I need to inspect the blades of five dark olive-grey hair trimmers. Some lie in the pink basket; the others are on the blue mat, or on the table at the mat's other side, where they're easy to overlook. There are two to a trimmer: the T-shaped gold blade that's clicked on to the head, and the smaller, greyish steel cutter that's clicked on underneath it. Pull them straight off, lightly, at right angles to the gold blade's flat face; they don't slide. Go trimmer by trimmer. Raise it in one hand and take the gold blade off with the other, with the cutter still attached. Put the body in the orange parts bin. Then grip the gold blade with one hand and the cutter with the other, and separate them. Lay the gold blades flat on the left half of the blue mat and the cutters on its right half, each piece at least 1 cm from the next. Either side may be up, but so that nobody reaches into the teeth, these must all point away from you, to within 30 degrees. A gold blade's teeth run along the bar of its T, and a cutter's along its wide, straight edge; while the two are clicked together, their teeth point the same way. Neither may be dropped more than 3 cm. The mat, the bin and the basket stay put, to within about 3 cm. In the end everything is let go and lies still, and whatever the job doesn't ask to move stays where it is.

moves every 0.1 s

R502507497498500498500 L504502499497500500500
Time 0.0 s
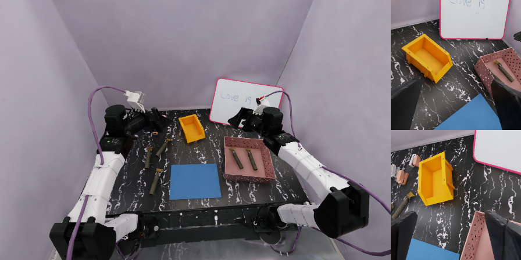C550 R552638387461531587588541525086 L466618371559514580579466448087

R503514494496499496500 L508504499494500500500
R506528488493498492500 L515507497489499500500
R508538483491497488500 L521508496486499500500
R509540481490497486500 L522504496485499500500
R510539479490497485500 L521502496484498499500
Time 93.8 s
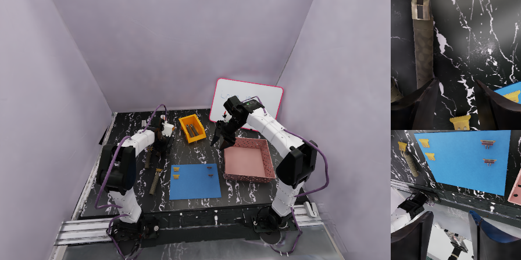C550 R525655359453588501587547483045 L458694377517591537594497465043

R495478503495501511500 L494481538515508496500
R495482504495501510500 L494481534514507497500
R495486503495501508500 L495480532513506497500
R495489503495501508500 L496480531512505497500
R494493503495500507500 L496480528511504497500
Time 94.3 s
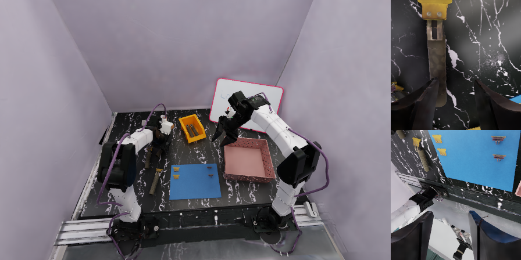C550 R526649360447585501583552481045 L456694382520589541591498459043

R494494503494501507500 L496481527511504497500
R494493504495501507500 L495480526511504497500
R494493505495501507500 L495480526511504497500
R495495505495501506500 L496480525510503497500
R494497504495501505500 L497480523510502497500
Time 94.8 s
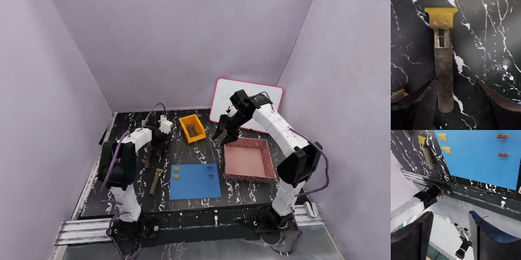C550 R526646361444583501581555480045 L455694385522588543590498457043

R494499503495500504500 L498480520509502497500
R494500503495500504500 L498480519509501497500
R493500503495500504500 L497480518508501497500
R493500503495500504500 L497480518508501498500
R494500503496500504500 L497482516508501498500
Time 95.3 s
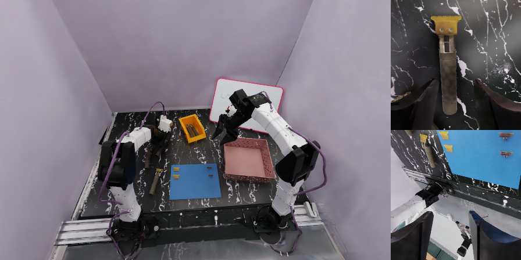C550 R525647361443582499581556479045 L454692388523586546590499456043

R497500501497501503500 L499487511506501499500
L501492505503501499500
R500498500 L501494501
L500495501
L500496500
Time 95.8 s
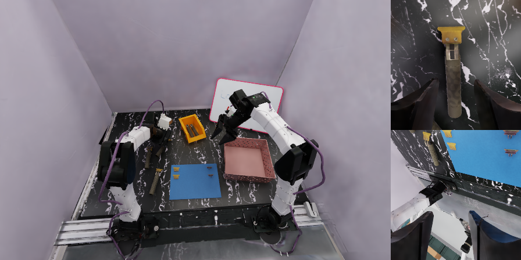C550 R524647362441581497579557477045 L454690390525584549589499455043

L499497499
L499497499
L499498499
L499498499
L500498499
L500498499
L500498499
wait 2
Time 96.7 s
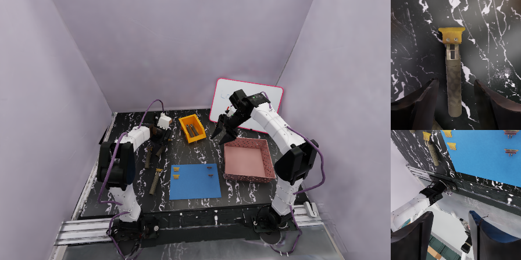C550 R524647362441581497579557477045 L454689390525583549589500455043

L500501499
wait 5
L499505501
L499509501501499500500
L498520502501498500500
R500501500 L497530503502497499500
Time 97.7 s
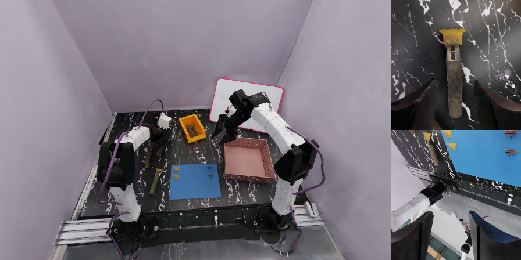C550 R524646362441581497579557477045 L454689391525582551589500455043

R500501500500500499514 L497539500500497500500
R500502500500500499514 L497544498499497500500
R500503501500500499511 L498539499498497500500
R499503501 L497535498498498500500
R499503501 L497528497497498500500
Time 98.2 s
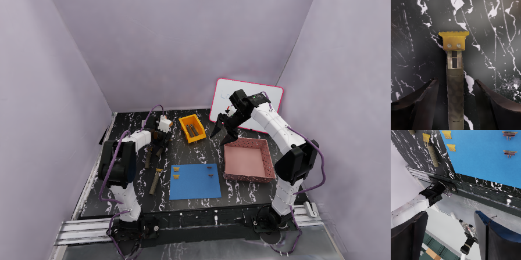C550 R525647362442581498579557477059 L454696392525581553590501456043

R499503500 L497524496497498501500
R499503500 L497523495496498501500
R499504500 L497524494496498501500
R499503501 L497524493495498501500
R499503501 L497524493495498501500
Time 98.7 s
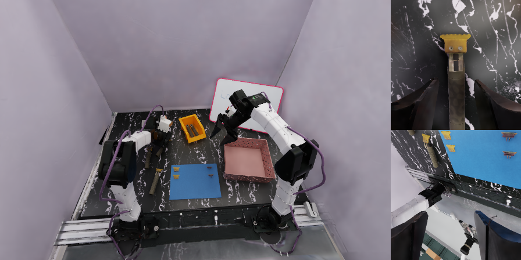C550 R525647362442581498579556477059 L454697392525581554590501456043

R499502501 L497522493495498501460
R499503501 L497515494497499501460
R499503501 L498505498499499500469
R499504501499501500500 L499502499500500500479
R499504501 L499493499500500500479
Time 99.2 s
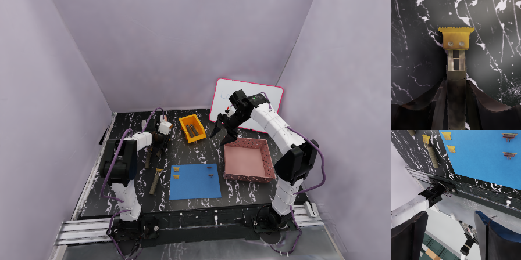C550 R524648362442581498579556477059 L454701391524582551591500458022

R499504501 L499484499500500500479
R499502501 L505471493502500501490
L511459488504499503490
L512457488504499503490
L521454483508500504490
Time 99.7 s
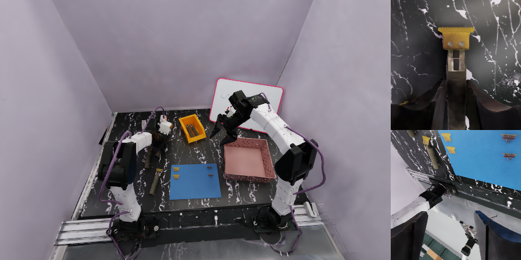C550 R524648363442581498579556476059 L454696388521583552591503459022

R500501500 L528457479511500505490
L532462472513499507490
L525466482512499505490
R500501501 L524463488515497505490
L524462491517496505490
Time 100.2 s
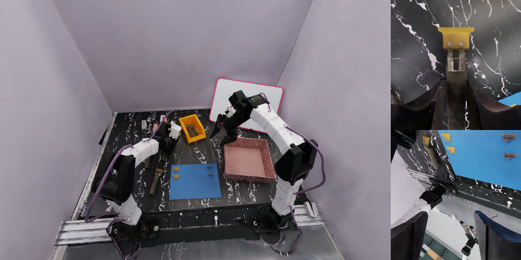C550 R524648363442581498579556476059 L465690378514581557590513458022

R500502501 L527462484518495506490
L526463486516497504490
R500502501 L526460488517497504490
R500502501 L523461488517495504490
R500502501 L526461482518494506490
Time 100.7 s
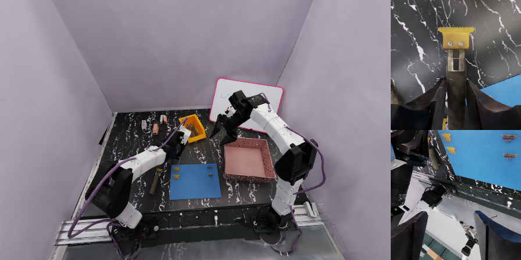C550 R524648363442581498579556476059 L476685370507575566588527460022

R500502501 L524465485516496504490
R500502501 L522464484516495504490
R500503501 L519464483516493505490
R500503501 L522462479517493506490
R499503501 L519465481515494504490
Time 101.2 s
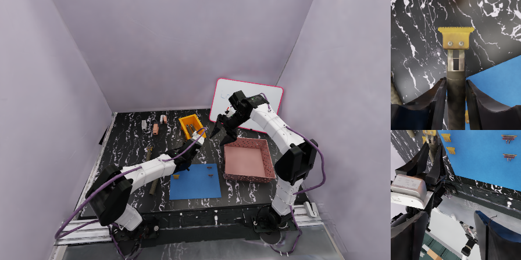C550 R524649363442581498579557476059 L488680361501566575584540463022

R498503500 L518462483516494504490
R496503499 L518458484517492504490
R495504497 L523454481518492505490
R496503498 L523457484516494503490
R487504492500497500500 L521462485515493504490
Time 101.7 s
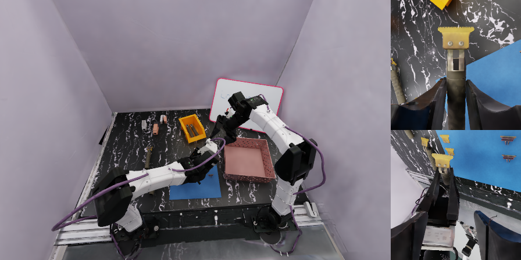C550 R524650363442581498579556476059 L499673352497555583581550470022

R480504488501495500500 L514467486514492506490
R476505485501494500500 L514467486514492506490
R481504487501495501500 L512468487512494504490
R485504491501497501500 L504471493510495503490
R488504495 L498473498509495502490
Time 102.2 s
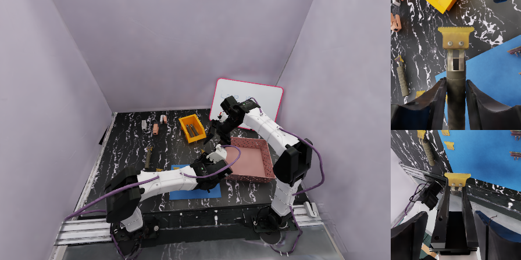C550 R517654358442581493581556480059 L505670347492548587579556477022

R487503495502498501500 L498475500508495502490
R486502494502498501500 L500476501507496501490
R488500494502498501500 L502476501507497501490
R491500496 L502477500507498501490
R492501497 L501477500507498501490
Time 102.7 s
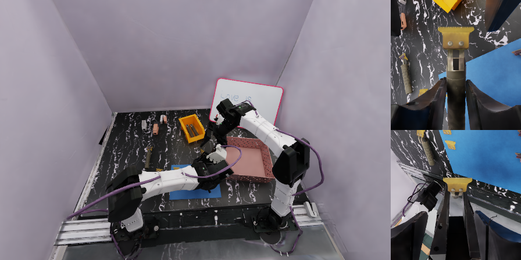C550 R514656357442581493581556482059 L504669347489546588579558479022

R492502498 L501477500506498500490
R493503498 L501477501506498500490
R495500498 L501477501506498500490
R496498499 L501479501506498500490
R497497499 L499487501504499500490
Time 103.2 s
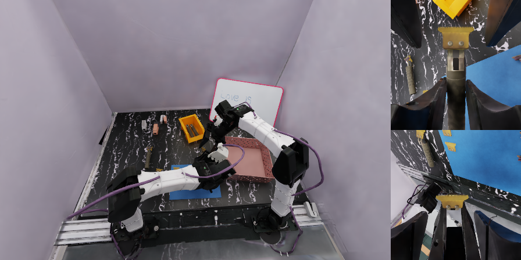C550 R512658356442581493581556482059 L505664347488542590579559483022

R498496499 L497494500
R498496498 L497498500
R498496498 L498498500
R498496498
R498496498
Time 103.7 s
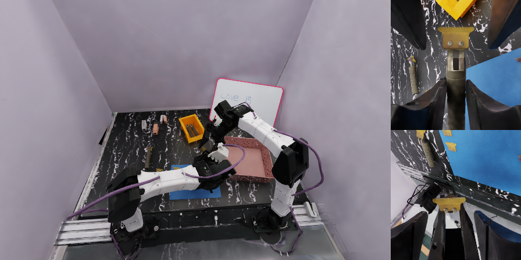C550 R512658356442581493581556482059 L505664347487541590579560484022

R499496499
R500496500
R500496500
R501497500
R501496500
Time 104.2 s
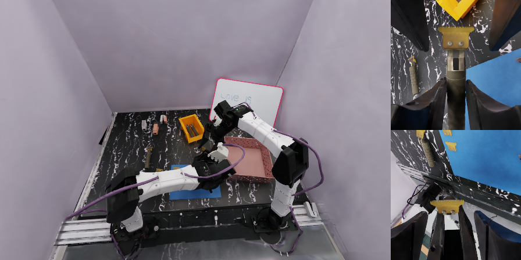C550 R512658356442581493581556482059 L505663347487541591579559484022

R500497500 L500502500
R500497500 L500503500
L501503499
L501503499
L501503499
R499501500500499500500 L500502500
R497502499 L500501500
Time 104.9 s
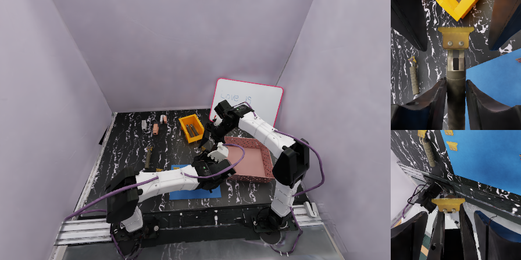C550 R512657356442581493581556483059 L505662347488541591579559484022

R495504498500498500485
R493506498500497500485 L500500499
R494506498500498500489
R495506499
R497506500
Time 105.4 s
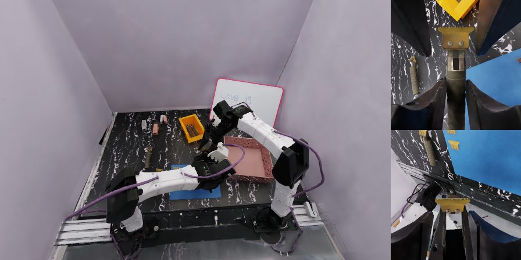C550 R510657355441581493581557485045 L505662347488541591579559484022

R498507500
R499507500
R499507499
R499507499
R499507499
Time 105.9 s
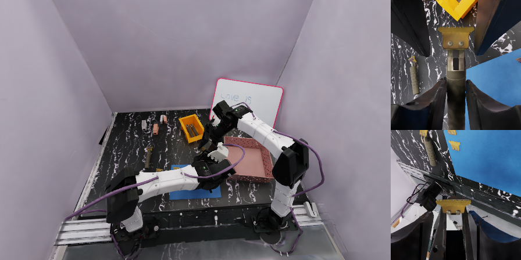C550 R510657355441581493580558485045 L505663347487541590579560484022

R500506500
R500505500
R500504501
R500504501
R500503501
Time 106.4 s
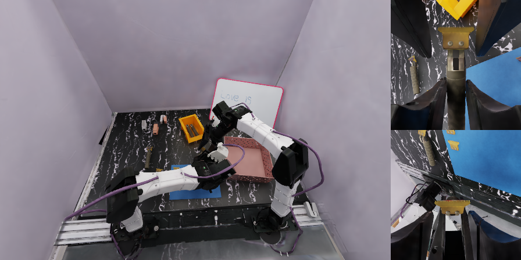C550 R510658355442581493581557485045 L505663347487541590579560484022

R500502501
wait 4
R500500500
R499501500
R499502500500499500500
R498502500 L500500500
R498502500
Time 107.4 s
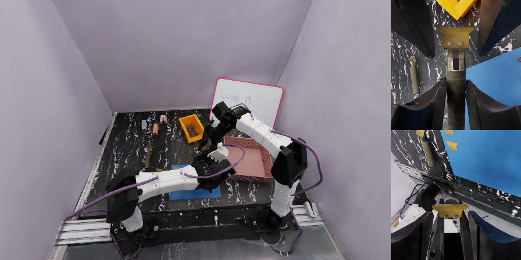C550 R509659355442581492581556485045 L505663347488541590579560484022

hold
hold
hold
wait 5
R500499500501500500460
R500500500500500500460
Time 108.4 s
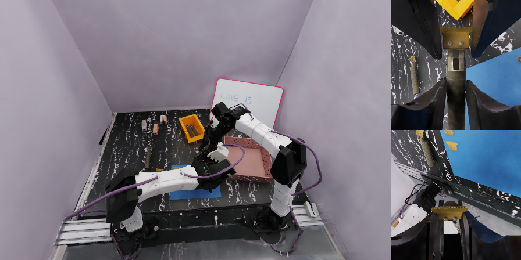C550 R509660355442581492581556485029 L505663347488541590579559483022

R500500500500500500468
R501501500500500500476
R501501500500500500476
R501501500500500500476
R504497500 L497504500
R507493500 L494507500
R509489500 L491511499
R511486500 L489513498
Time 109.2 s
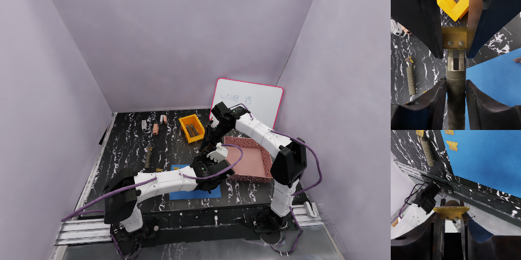C550 R509659355442581491581557486025 L505663347490540591581556484022

R512484499 L488515498499500504490
R513482500 L486516498498500506490
R514482501 L485517498498500507490
R512482500 L487514500499500505490
R511483498 L489511501499500503490
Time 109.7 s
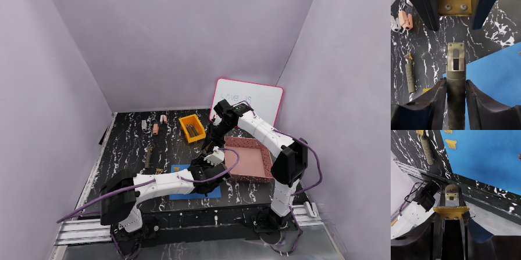C550 R512656356443581492582556486025 L501668345489541590579558484022

R509485498 L493507502
R507487498 L496504502
R505488498 L498504501
R504489498 L497504501
R504489498 L497504501
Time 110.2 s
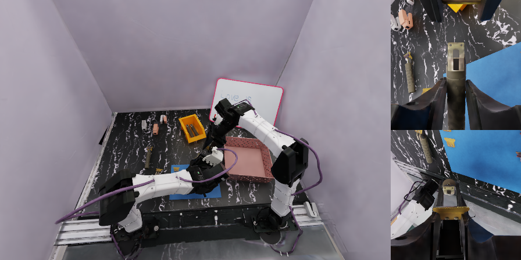C550 R513656355443582491582555486025 L500668345489541591580558484022

R504490499 L497504501
R503490499 L497504501
R502492499 L499503501
R500494498
R499496497
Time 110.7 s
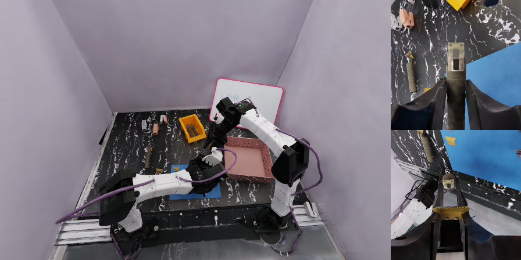C550 R514654356443582491582556485025 L499669346488541590579559484022

R499496498
R499496499
R500497499
R500497500
R500497500
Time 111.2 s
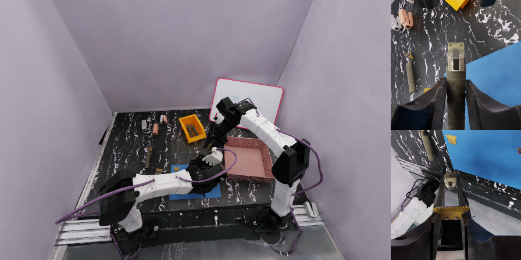C550 R514653355442581491581556485025 L500669346488541590579559483022

hold
hold
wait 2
R508500500501499502490 L500499508500498498490
R515500500502499505490 L500499516500496496490
R515501500502499505490 L500498515500496496490
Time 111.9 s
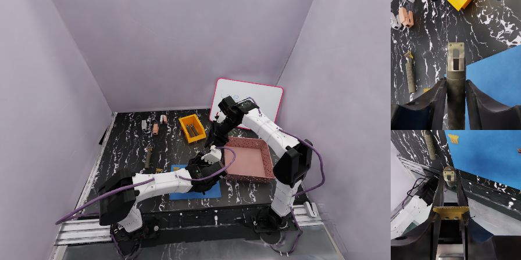C550 R516651356440580492580559486025 L498669348486542590580558485022

R511505499501499503490 L503498510500498497490
R502508500 L507498503
R498512500 L509498501
R498513500 L508498501
R498513500 L508498501
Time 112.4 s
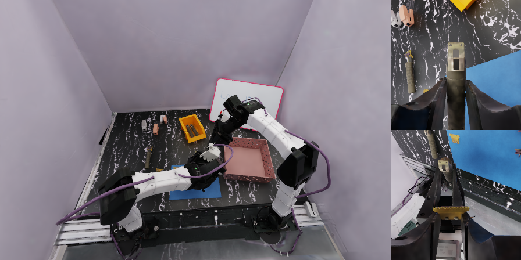C550 R518650356438578494578561487025 L498669349485542590581557486022

R499512500 L507498501
R499509500 L505498501
R499506501 L503498501
R499504501
R499504501
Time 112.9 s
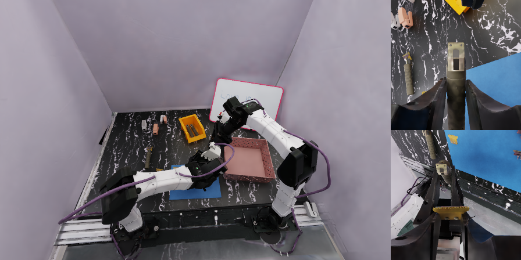C550 R518652356438578493578561488025 L499669350486542590582556486022

R499504500
R499504500
R499503500
hold
hold
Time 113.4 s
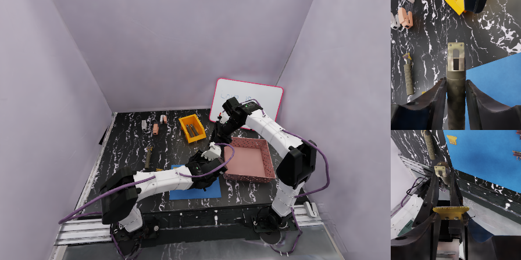C550 R518653356438578493578561487025 L499669350486542590582556486022

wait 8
R503499500501500503490
R505499500501500505490
R512498500504499512490
R517493501508498519490
R519487501513498525490 L498501507500498498490
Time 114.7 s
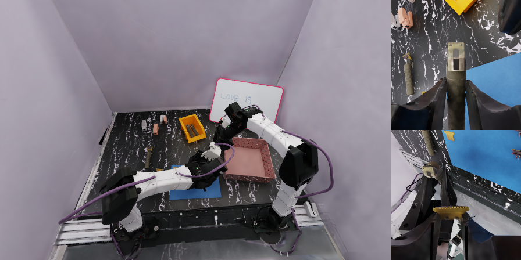C550 R521658354433573489574566484025 L499669350486542590582556486022

R515481500516497528490 L496502515499496496490
R503480495517496526490 L494503528499494492490
R495482492516496524490 L491502540499491489490
R491485490514496521490 L491501546499490487490
R490485490513497519490 L495499547499490486490
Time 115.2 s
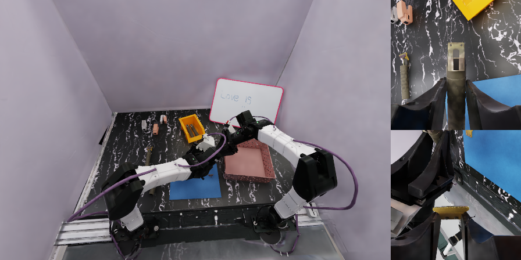C550 R523658350417555494555583493025 L494671361480545587587549495022

R490484491512498518490 L497500547499491485490
R490485490511499518490 L497500546499491484490
R491484493509499514490 L499500535500494487490
R490485492509498514490 L500500535500493486490
R489484492510498515490 L502500537500493485490
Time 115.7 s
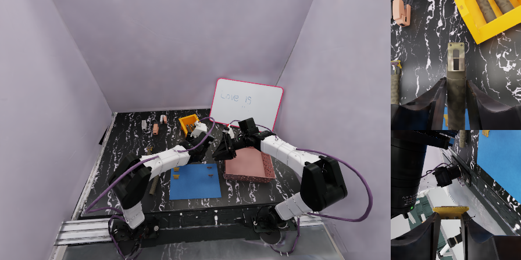C550 R521658346409542496542591498025 L490672376476549584592539504022

R490488487509498516490 L501500545500490483490
R492487489508499513490 L499500536501492486490
R491484492509499514490 L501501536500491486490
R491483492510499514490 L506502535499492486490
R491486488510499515490 L511500543499490484490
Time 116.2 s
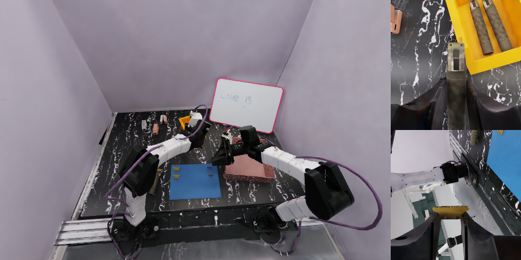C550 R518660340405531497531595501025 L491673392474552581596524515022

R492486490509499513490 L507502533499492487490
R492484492510499514490 L503505532498491487490
R492483492511499515490 L504505531497491487490
R492485489511499515490 L508503538498490486490
R493485491510499513490 L505503532498491488490
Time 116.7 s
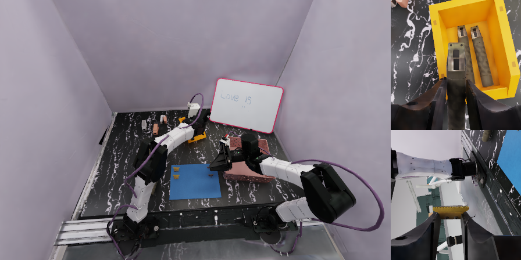C550 R516661335402518496518598505025 L493673408473556578596510526022

R493483494510500512490 L502505525497491489490
R494484496509501511490 L501505519496493491490
R495489496507501510490 L503503518497493491490
R495492497506501509490 L502503516497494492490
R496492499505502508490 L500503512497495493490
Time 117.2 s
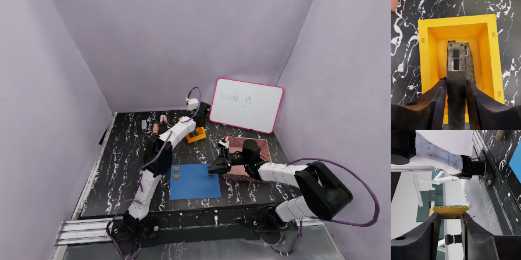C550 R514659331401509494508599510025 L495675418472559575594502534022

R497491500506502507490 L499503509497495494490
R497491501505502506490 L498502507498496495490
R498492503505503505490 L498501504498497496490
R498494503504503504490 L498501504498497496490
R498495502503503504490 L498500506499497496490
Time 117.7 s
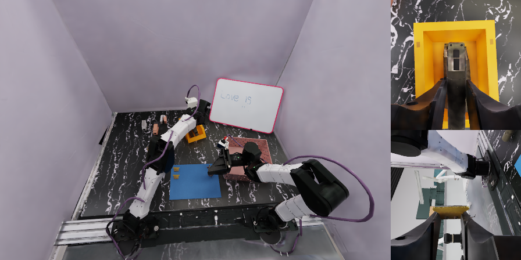C550 R514658330400504493503599513025 L495676421472561574593499537022

R498495501503503504490 L499500509499497495490
R498496502503503504490 L498501506499497496490
R499495503503503503490 L497501503499497497490
R499495505503504503490 L497501500499498498490
R499495505502504502490 L498500499
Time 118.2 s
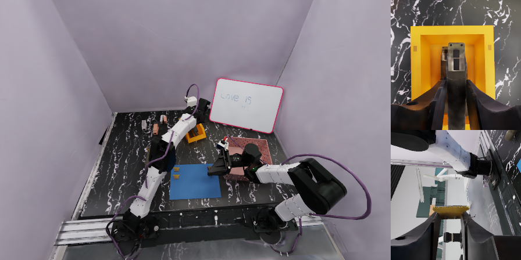C550 R513658329400502493501599514025 L495676422471562573592498538022

R499495505502504502490 L498498501
R499496505501503502490 L498498501
R499497504501503501490 L498498501
R500498503 L498498501
L499498501
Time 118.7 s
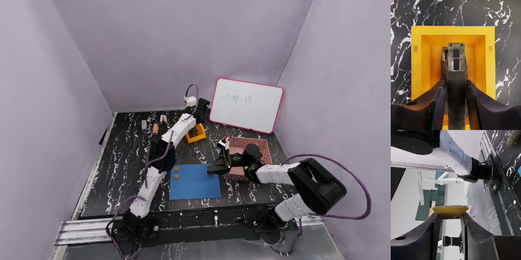C550 R513657330400501496500599515025 L495676423471563572592496539022

L500498500
L500498500
L501498500
L501498500
L500498500
R499500499 L500500501
R498500499 L500502502501500500490
R496500499 L501512503
R494500499 L501520505500500500490
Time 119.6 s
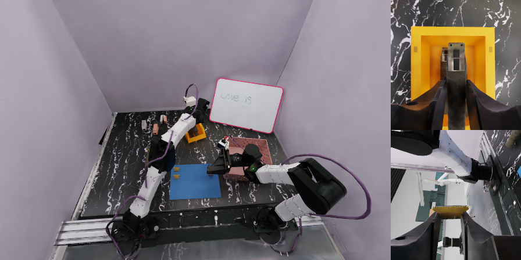C550 R513657330400501496500599515025 L495677423472563572592496540022

R494500500 L501522504
R494500501 L501523504498500499490
R495500502 L501526504497500499490
R495500502 L500530502495500499490
R495500502 L500531502495500500490
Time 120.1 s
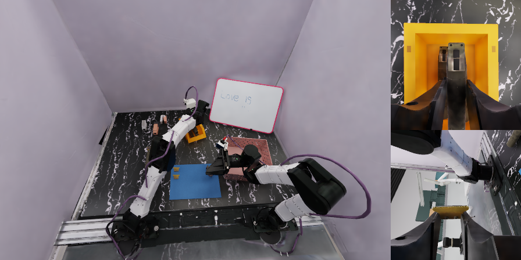C550 R511657329400501496500599515025 L495682424472564571592495540022

R495500503 L501526502496500499490
R495500503 L501519501497500499490
R495500503 L502515502
R494500503 L501515502498500499490
R494500504 L501516502
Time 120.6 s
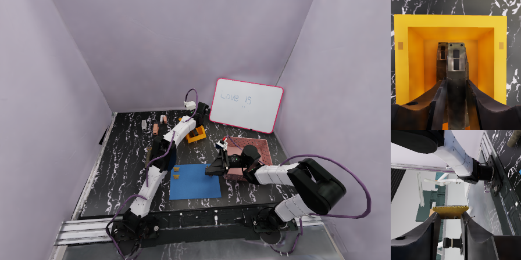C550 R511657329400501496500599514025 L495687424473567569592496540022

R495500504 L501514502
R496500505 L500510502
R496499505 L500507502499500500514
R496499505 L500506502499500500507
R496499504 L500506502499500500507
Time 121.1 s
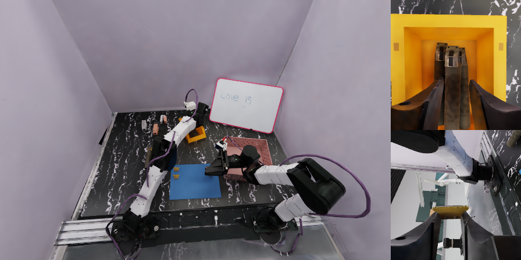C550 R510658329400501496501599514025 L495687425474567570592494540031

R496499504 L499510500
R497497504 L498513498497500501500
R498496503 L499511498
R499497502 L499506498
L500502498
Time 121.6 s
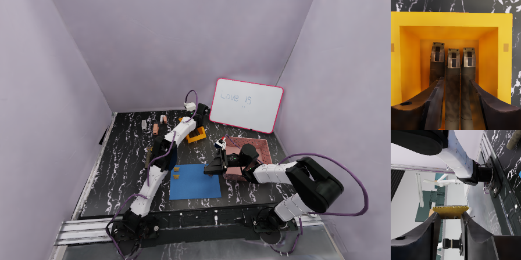C550 R509657330400501496500599515025 L495690425474568568592495540030

hold
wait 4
L500494498501500500500
L500488497502500501500
L500474494504500501500
L500461490506500501500
